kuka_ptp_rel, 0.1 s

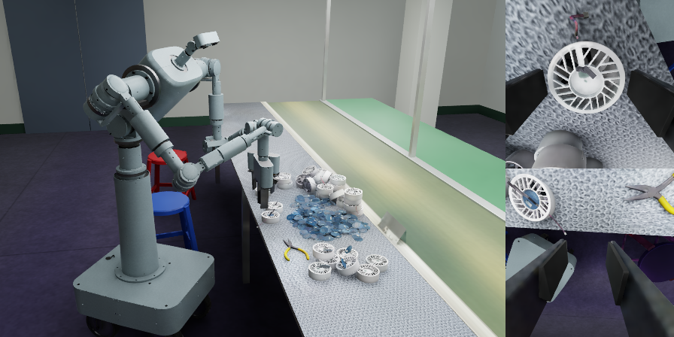R joints -2 86 -145 85 -143 107 26, 481 -139 135, 0 0 -100, 52 -85 0, 43. L joints -137 -92 132 -116 1 118 58, 356 237 31, 0 0 -100, -99 17 0, 88. Camera 999 -1675 866, -32 88 -34, 94 34 0

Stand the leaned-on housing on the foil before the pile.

R: GRIP(43.0)
L: PTP_REL {A1 0.08, A2 0.01, A3 0.01, A4 0.05, A5 0.04, A6 -0.11, A7 0.00}
